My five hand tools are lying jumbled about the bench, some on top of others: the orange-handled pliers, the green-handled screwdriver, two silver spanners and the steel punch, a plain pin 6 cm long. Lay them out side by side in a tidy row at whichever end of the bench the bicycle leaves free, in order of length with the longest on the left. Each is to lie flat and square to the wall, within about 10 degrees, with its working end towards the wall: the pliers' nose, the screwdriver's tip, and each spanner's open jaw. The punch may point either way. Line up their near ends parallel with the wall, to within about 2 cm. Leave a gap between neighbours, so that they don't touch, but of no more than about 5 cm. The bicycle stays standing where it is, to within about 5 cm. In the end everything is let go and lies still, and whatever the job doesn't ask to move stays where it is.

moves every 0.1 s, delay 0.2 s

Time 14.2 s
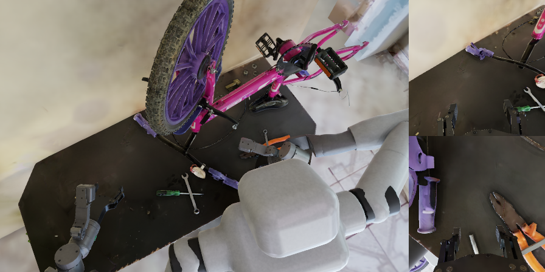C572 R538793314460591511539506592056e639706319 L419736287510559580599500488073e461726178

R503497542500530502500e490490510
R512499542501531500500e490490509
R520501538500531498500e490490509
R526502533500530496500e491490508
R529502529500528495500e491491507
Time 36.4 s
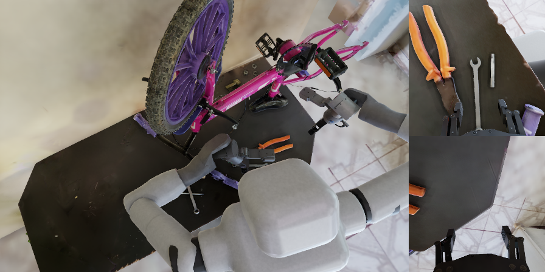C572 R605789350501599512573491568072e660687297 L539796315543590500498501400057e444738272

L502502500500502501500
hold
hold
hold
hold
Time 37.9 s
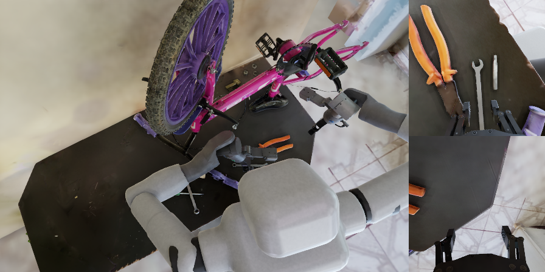C572 R605789350501599512573491568072e660687297 L540797316540591498496500400034e446736276

L498503501
L499504501
L499504501
L499504500
L500504499
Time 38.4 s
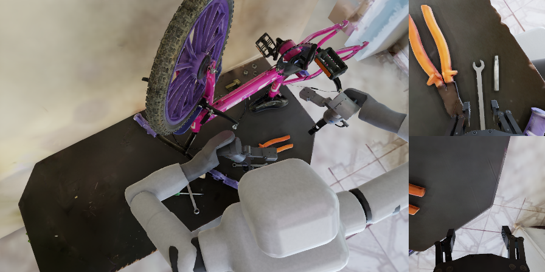C572 R605789350501599512573491568072e660687297 L540798317541591499496500400034e446736277

L500504499
L500504499
L500504500
L500504499
L500504499
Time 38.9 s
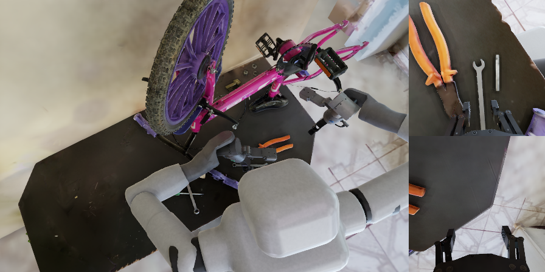C572 R605789350501599512573491568072e660687297 L540800317541591499496500400034e446736277

L500504499
L500505500
L500504500
L501504499
L501504499
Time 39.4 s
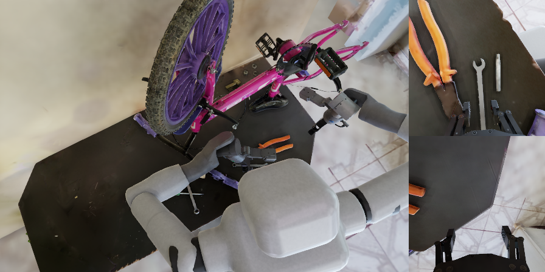C572 R605789350501599512573491568072e660687297 L540801317541591499496500400034e446737276

L500504499
L500504499
L500504499
L500504499
L500503500
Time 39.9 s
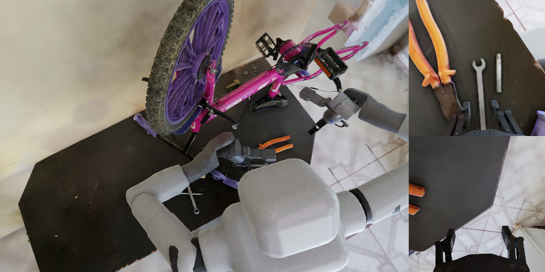C572 R605789350501599512573491568072e660687297 L540803317541591499496500400034e446737276

L500504500
L501504499
L501504499
L501503499
L500503499
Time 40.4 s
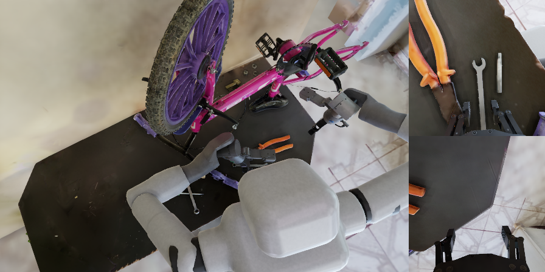C572 R605789350501599512573491568072e660687297 L540804317541591499496500400034e447738276

L500504499
L500504499
L500503499
L500503500
L500504500
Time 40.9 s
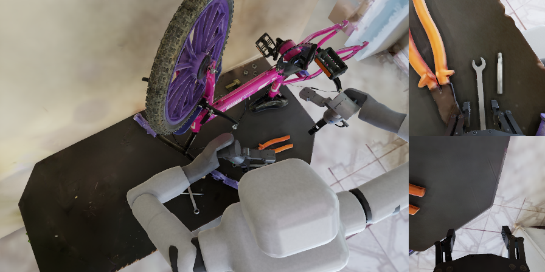C572 R605789350501599512573491568072e660687297 L540805316541591499496500400034e447738275

L500500500
L500500500
hold
hold
L499503500500500500476
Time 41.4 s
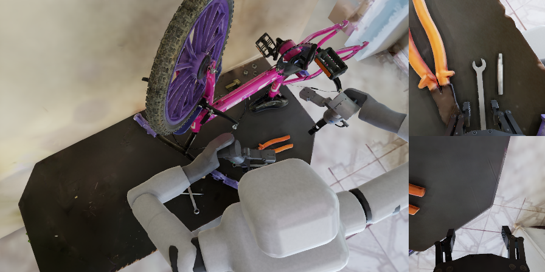C572 R605789350501599512573491568072e660687297 L540805317541591499496500400033e447738275

L499505499500500500476
L499504499500500500476
L499502499500500500490
L498501500500500500493
L498501500500500500493
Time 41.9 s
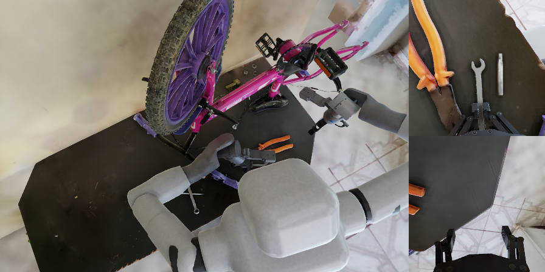C572 R605789350501599512573491568072e660687297 L540806317541591499496500400008e447738275

L499501500500500500493
L499495500
L499489500
L500478500
L500471502
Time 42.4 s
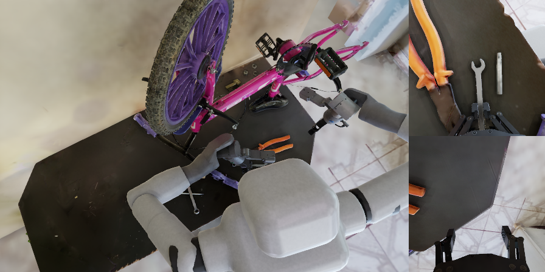C572 R605789350501599512573491568072e660687297 L540805316541591498496500400008e447738275

L501480503
L500492503
hold
hold
hold
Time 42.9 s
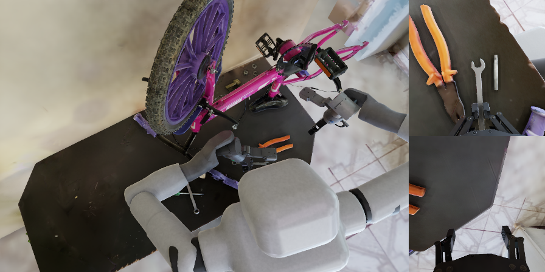C572 R605789350501599512573491568072e660687297 L540798316541591498496500400008e446736277

hold
L502498500499499499493e501501500
L506495498498498497494e501504497
L510491495497496494494e502509492
L515487492495494491494e502513487
L517483492494492488493e503516482
L517479493493491486494e503519477
L515475494491489484494e504520473
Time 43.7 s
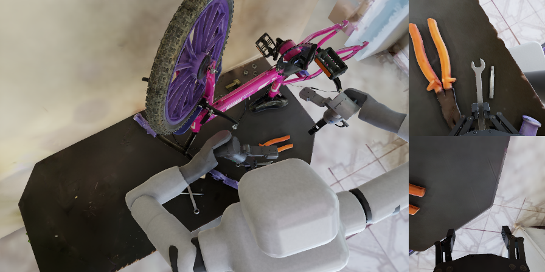C572 R605789350501599512573491568072e660687297 L544793314550586496502495400008e446739273

L512472496490487482494e504521468
L505471499490485482494e505521464
L499472500490484483493e506520460
L492473502490483483494e506517457
L484475503490482483494e506515454
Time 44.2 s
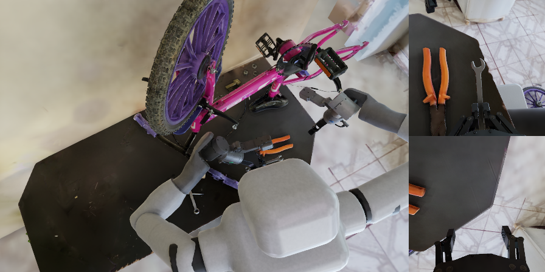C572 R605789350501599512573491568072e660687297 L550781312572570496517478404008e448748260

L475479504489481485494e507512452
L469483502489481486494e508508451
L464486501490481488494e507504450
L460491499490481490494e507500451
L457494496491482492494e507496452
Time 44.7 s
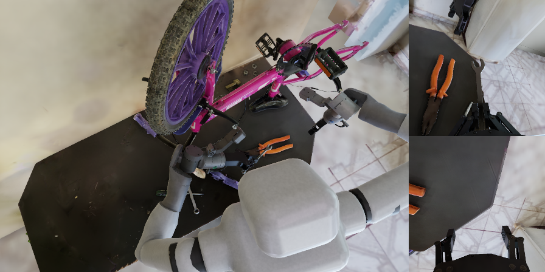C572 R605789350501599512573491568072e660687297 L541767314588547511535454419008e451755238

L455497493491483493494e507493453
L456499490492484495494e506490455
L458501488493485497494e506488458
L461501486493487499494e505486462
L465501485493489500494e504486467
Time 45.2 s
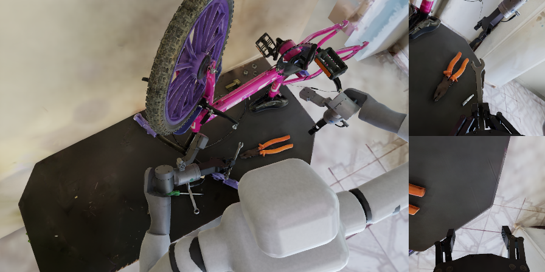C572 R605789350501599512573491568072e660687297 L518763311587537533549435442008e454752213

L470501485494490500494e504486471
L475502487495492500494e504486475
L480502488496494501494e502488481
L485501491497496501494e502491486
L492501494498497501494e502495492
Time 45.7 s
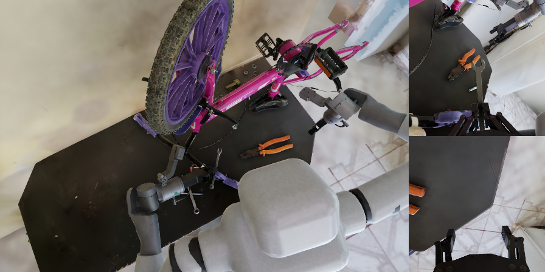C572 R605789350501599512573491568072e660687297 L504763305581539543557430457008e456746200

L497501497e501498496
hold
hold
hold
hold
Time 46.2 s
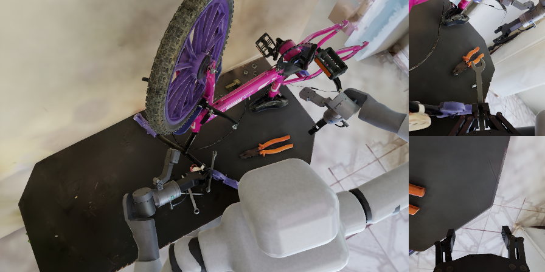C572 R605789350501599512573491568072e660687297 L500763303579541546559430461008e457743195

L490508501499497502494e501498497
L461530501495487509494e506492487
L421558493489476519494e513484474
L385575471483468527494e518476465
L361576441478465532494e520468462
L413543454485479519494e512478477
L414531439485481520494e512476478
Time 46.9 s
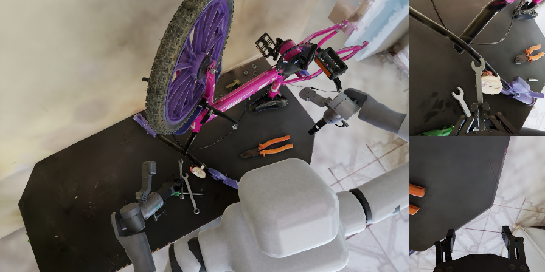C572 R605789350501599512573491568072e660687297 L463787297541570559587450498008e461736185

L390526414481477528494e515468475
L423517432485483518494e511477482
L446503444489489514494e508481488
L455499454491491513494e507484490
L473500469494494507494e504490494
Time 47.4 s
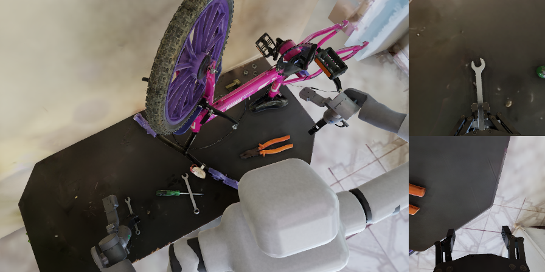C572 R605789350501599512573491568072e660687297 L419800266493590543592489537008e467724174

L495500494
L500501499
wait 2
L500506499
L500511499
L501514500
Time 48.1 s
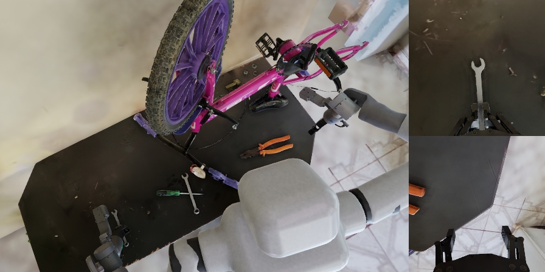C572 R605789350501599512573491568072e660687297 L410800256482591537590500544008e469721172

L500513501
L500510501e492496500
L500507501e492494500
L501503499499501500514
L501500499499500500507
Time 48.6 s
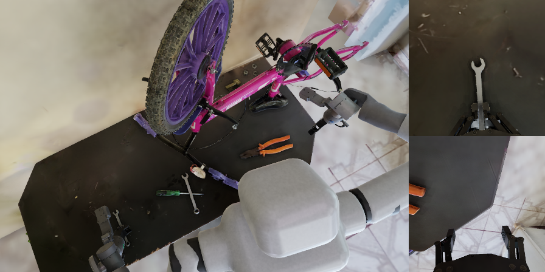C572 R605789350501599512573491568072e660687297 L409805257482591537590500544008e468721173

L501500499499500500512
L502501499500500499507
L501495500500500499505
L501489499e496489497
L500476500e496485495
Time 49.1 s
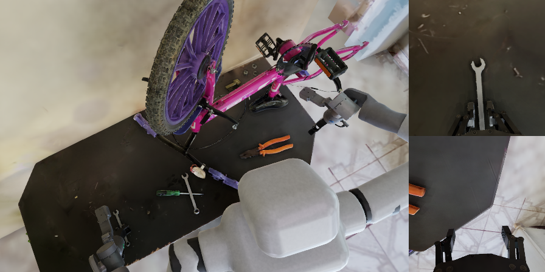C572 R605789350501599512573491568072e660687297 L410805256482591537590500544021e467720172

L499468499
L498464500500501501535
L499463500500500501535
L499478500500500501524
L499492501500500501506e498493498
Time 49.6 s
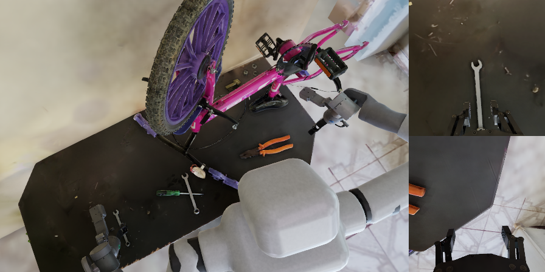C572 R605789350501599512573491568072e660687297 L410792256483591537590499544042e466715170

Le497495499
hold
hold
hold
hold
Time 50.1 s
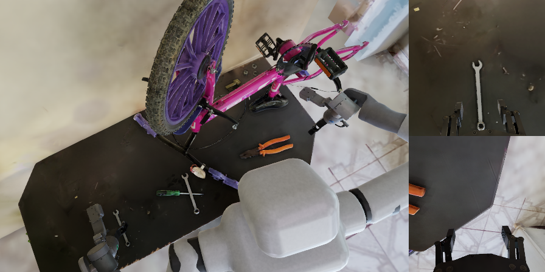C572 R605789350501599512573491568072e660687297 L410788256482591537590500544056e466713170

hold
L504502506501502499500e498502501
L516506521504505495500e494510505
L534510543508510491500e490521511
L551510562512515487500e485531518
L567505576515520485500e481537525
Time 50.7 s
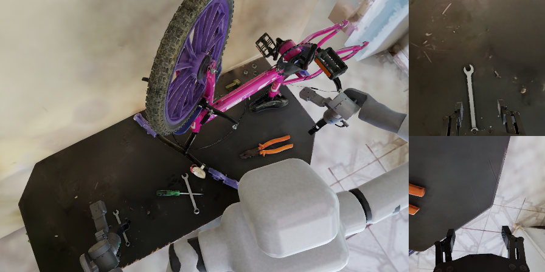C572 R605789350501599512573491568072e660687297 L414789262488591541592494539056e464716172

L577497580515525484500e477539532
L585488578515528484500e474539539
L587480569514530486500e473535544
L586475555513532489500e473529546
L578473541511531492500e473522547
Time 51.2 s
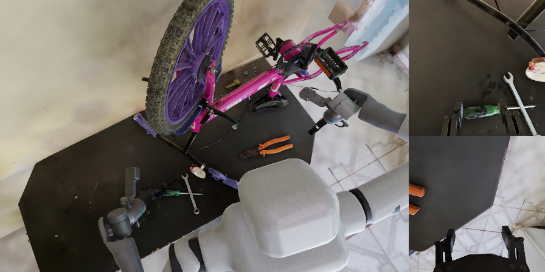C572 R605789350501599512573491568072e660687297 L452788298532576556593464495056e454732186

L568475527508529494500e474515545
L556479515505526496500e477509541
L542484507504522499500e481505535
L528490502502516500500e486502526
L516494500501510500500e492501516
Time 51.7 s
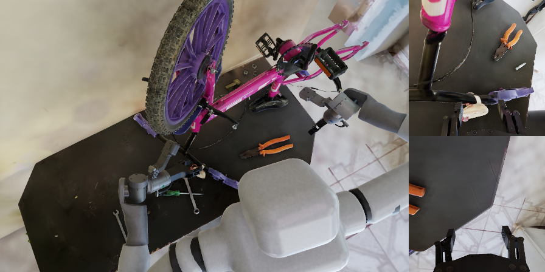C572 R605789350501599512573491568072e660687297 L487777312567563540573458446056e443741206

L506498500500504500500e497500507
hold
hold
hold
hold
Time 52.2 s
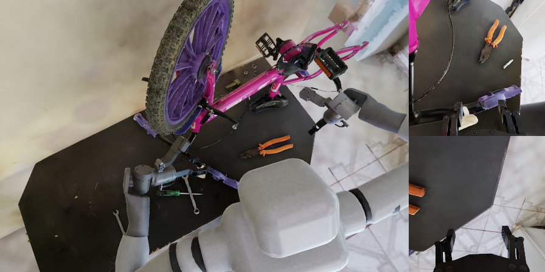C572 R605789350501599512573491568072e660687297 L492775312571562533565459437056e439742213

L502501501e500501501
L508503502500502500500e502504505
L517506503500504499500e503508510
L526507505501506499500e505511515
L534509506501508499500e507513521
L542509506501511499500e508515527
L549509505502514500500e509515533
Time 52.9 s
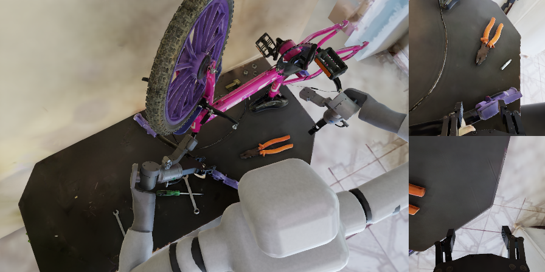C572 R605789350501599512573491568072e660687297 L500778313573562528562459433056e441744218

L554508503503516502500e509514537
L557508501504518503500e510512541
L558508498505519505500e511509544
L556509495506521507500e511506547
L552510492507522509500e511502549
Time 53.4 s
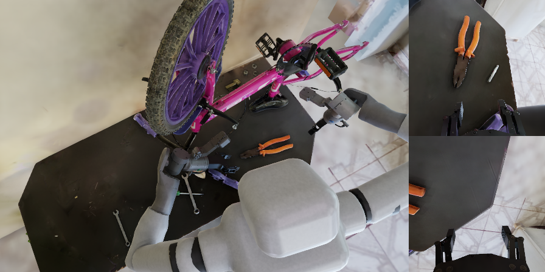C572 R605789350501599512573491568072e660687297 L524784315575565512544464417056e445751235

L546512491508522511500e511498549
L539513490509521512500e511494547
L530515490509520513500e511491544
L522516491510519514500e510489541
L515516493509517513500e510488536
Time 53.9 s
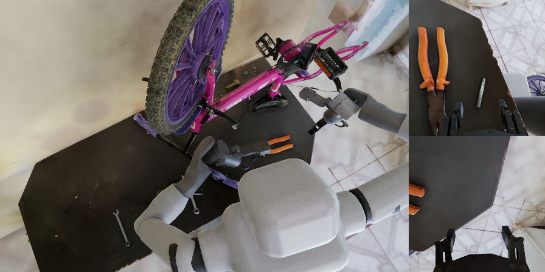C572 R605789350501599512573491568072e660687297 L547790310562578496515483403056e451750258

L509514495508515512500e509488531
L504513498508512511500e507489525
L503509499506509508500e506491518
L501505499503506504500e503495511
L501502500501503502500e501498505
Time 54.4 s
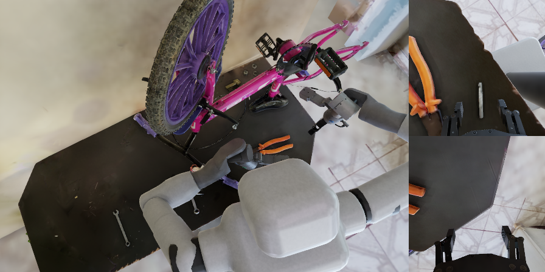C572 R605789350501599512573491568072e660687297 L552798308543590495492498400056e455745273

hold
L502499499
hold
hold
L502505499500500499476
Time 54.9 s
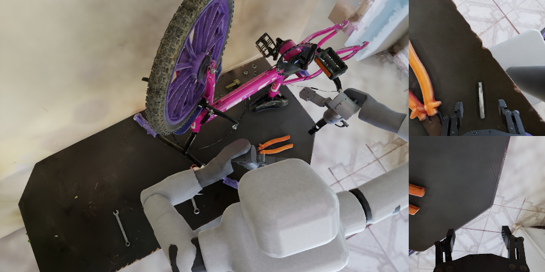C572 R605789350501599512573491568072e660687297 L552799308540592495489500401056e456744275

L502510500501500499476
L500512499500500499485
L499510499
L499509499e497497502
L499508500e497496504
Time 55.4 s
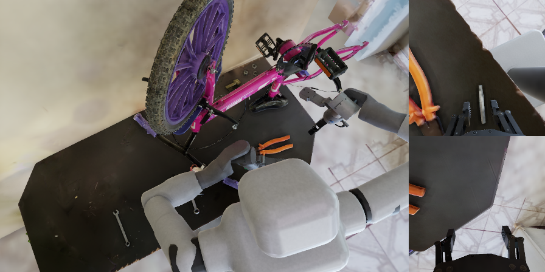C572 R605789350501599512573491568072e660687297 L552802308541591496488501401033e456745274

L497508501
L498507500
L499506499500499501476
L499506499500499501476
L500504499500500500477
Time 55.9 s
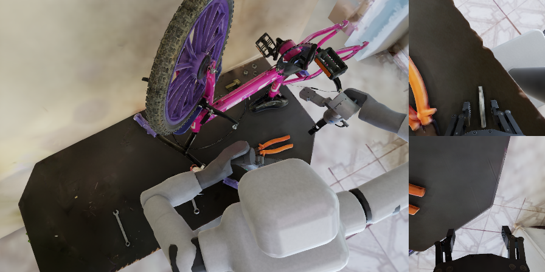C572 R605789350501599512573491568072e660687297 L552805308541591496488501401029e455745274

L501502500500500500491
L500501500499500500494
L500501500499500500494
L499501500500500500494
L499495500
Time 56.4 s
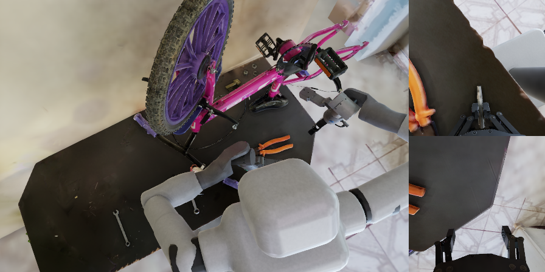C572 R605789350501599512573491568072e660687297 L552806308541591496488500401008e456745274

L499489499
L493477501
L486469503
L482466506e479477510
L482466505e479475510
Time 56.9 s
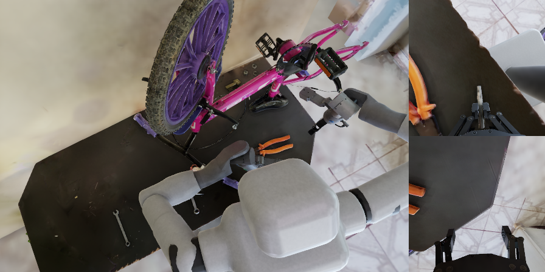C572 R605789350501599512573491568072e660687297 L550801307541591495488500401008e454743275

L488480505
L496492502
hold
hold
hold
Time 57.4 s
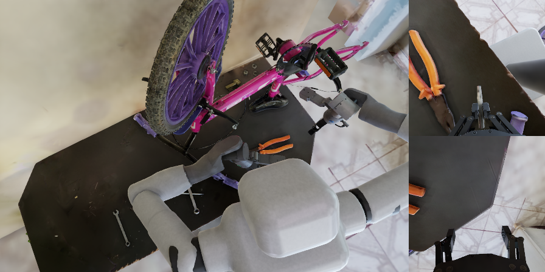C572 R605789350501599512573491568072e660687297 L545791308541591496488500401008e448736278

L500498500499499499494e499501498
L503496497497498496494e499505494
L507494493494495493494e499511487
L510490489492493490494e499516479
L510486488490491487494e499519472
L508484488488488485494e498521465
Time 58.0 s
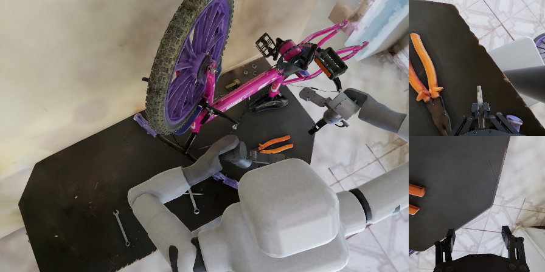C572 R605789350501599512573491568072e660687297 L547788307547588492493495400008e447739274

L504483489487486484494e499522458
L499482490486484483494e499521452
L492483492485483483494e499518448
L484485494485481484494e499514444
L478487494485480485494e500509441
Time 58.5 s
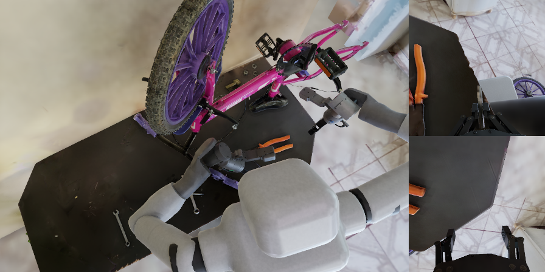C572 R605789350501599512573491568072e660687297 L549780301571569488511472404008e447748255

L471491493486480487494e500503439
L466494492486481489494e500497440
L462497490487481492494e500492442
L460498488488482494494e500487444
L460500485489483495494e499482447
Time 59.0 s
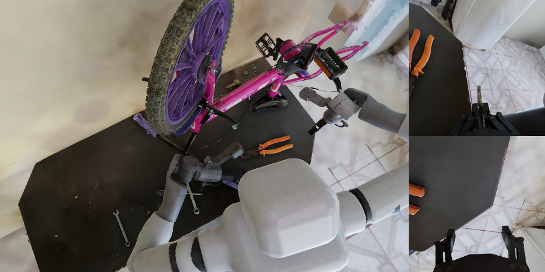C572 R605789350501599512573491568072e660687297 L536773298588548500530445422008e446750227

L461501484490485497494e499478452
L463501482491487499494e499476458
L466499482492489500494e498476464
L471499483493491501494e498477470
L476500485494493502494e498479477
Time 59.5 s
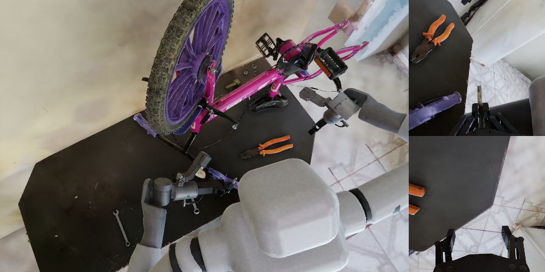C572 R605789350501599512573491568072e660687297 L517772290589543516544431443008e445741204

L482499488495495501494e498482483
L487499491496497501494e498487488
L492500494498498501494e499492493
L497500497e500496496
hold
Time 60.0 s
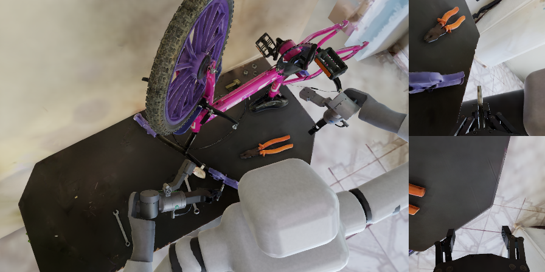C572 R605789350501599512573491568072e660687297 L508771285586546520550427453008e444733194

hold
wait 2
L494505504500497502494e504501497
L476517513501488508494e515502488
L450532519501476515494e531501476
L420545513498467522494e545498467
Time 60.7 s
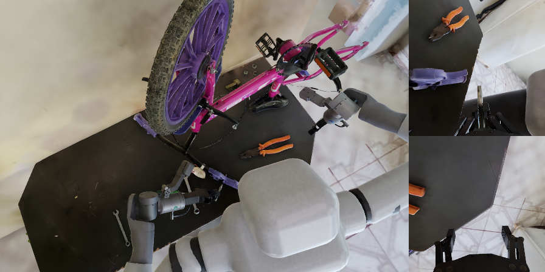C572 R605789350501599512573491568072e660687297 L505773286584549524555429456008e447732191

L393552492493461527494e555492464
L374551461489458531494e560483464
L369542426484460533494e561476467
L383526404481465531494e555473474
L410509406482472525494e544475483
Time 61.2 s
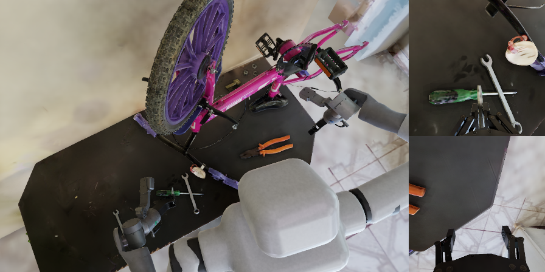C572 R605789350501599512573491568072e660687297 L454796281525581553594466509008e469728177

L447500433488483515494e527483490
L480499471495493506494e512492496
L496500493
hold
L502501499
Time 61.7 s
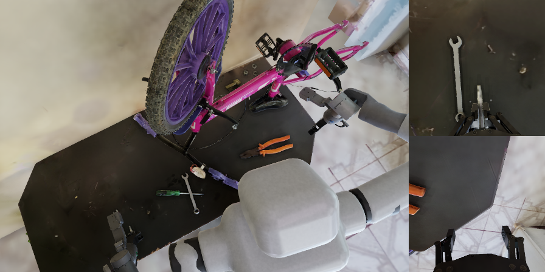C572 R605789350501599512573491568072e660687297 L422800251482591537590500544008e485720169

L501501499
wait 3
L500506499
L500512498500500499494
L500514499
L499513501
L499509502
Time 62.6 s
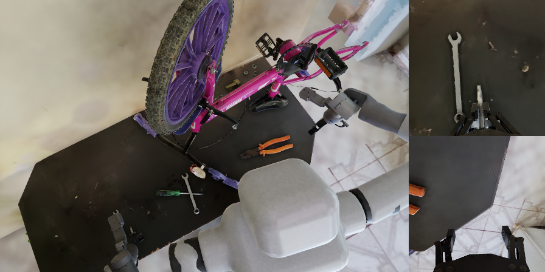C572 R605789350501599512573491568072e660687297 L423803250482591536590500544008e485720170

L499506501
L500502501500501500514e495496498
L500501499500500500507e494495498
L501500498499500500512
L502501499499500499507
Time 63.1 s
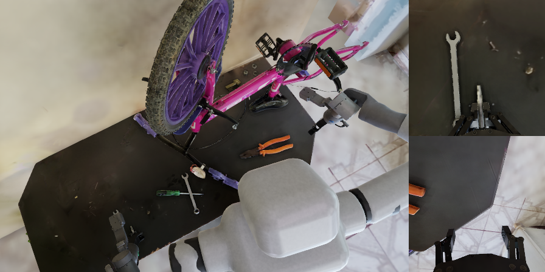C572 R605789350501599512573491568072e660687297 L422806251482591537590500544012e484721170

L502495499499501499505
L502489499
L494476509500500500540
L489468519500500501540
L490477517501501502540
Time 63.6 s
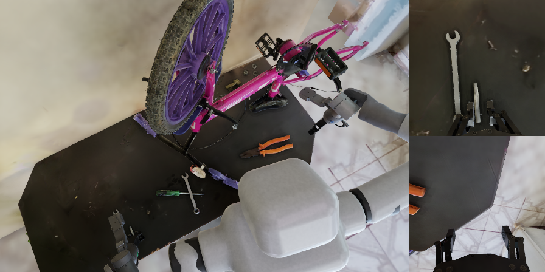C572 R605789350501599512573491568072e660687297 L423803250484592536590499544027e483719169

L495491508501501501521e493498500
L499499501501500500509e497496498
L498499499
hold
hold
